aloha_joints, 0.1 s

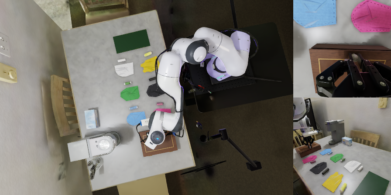R joints -23 61 66 -103 -62 116 -23, 532 335 82, -4 0 -100, -100 3 4, 20. Camera 574 223 1414, -2 -10 -99, -97 23 0
[-0.403, 1.071, 1.151, -1.792, -1.083, 2.026, -0.406, 0.22]

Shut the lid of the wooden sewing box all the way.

[-0.413, 1.064, 1.138, -1.832, -1.130, 2.079, -0.361, 0.00]
